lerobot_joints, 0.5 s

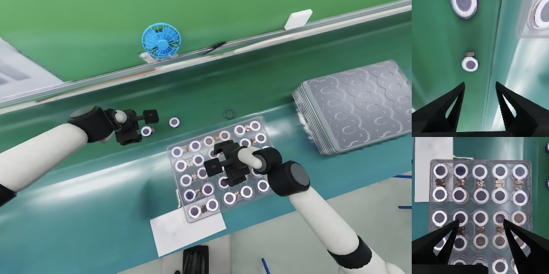R joints -14 55 -27 -124 -12 15 -81, 387 -109 58, -16 45 -88, 94 34 0, 90. L joints -68 27 -81 -65 21 42 -51, 509 203 47, 0 1 -100, -94 -33 0, 61. Camera 348 -59 589, 26 0 -97, 0 -100 0
{"right_j1.pos": -14.2, "right_j2.pos": 55.1, "right_j3.pos": -26.9, "right_j4.pos": -123.5, "right_j5.pos": -12.5, "right_j6.pos": 14.7, "right_j7.pos": -81.3, "right_grip.pos": 99, "left_j1.pos": -68.0, "left_j2.pos": 27.3, "left_j3.pos": -80.5, "left_j4.pos": -64.5, "left_j5.pos": 20.5, "left_j6.pos": 42.0, "left_j7.pos": -51.4, "left_grip.pos": 68}

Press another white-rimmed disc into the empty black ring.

{"right_j1.pos": -13.8, "right_j2.pos": 53.4, "right_j3.pos": -27.8, "right_j4.pos": -120.8, "right_j5.pos": -14.3, "right_j6.pos": 13.1, "right_j7.pos": -80.6, "right_grip.pos": 58, "left_j1.pos": -68.0, "left_j2.pos": 27.3, "left_j3.pos": -80.5, "left_j4.pos": -64.5, "left_j5.pos": 20.5, "left_j6.pos": 42.0, "left_j7.pos": -51.4, "left_grip.pos": 69}
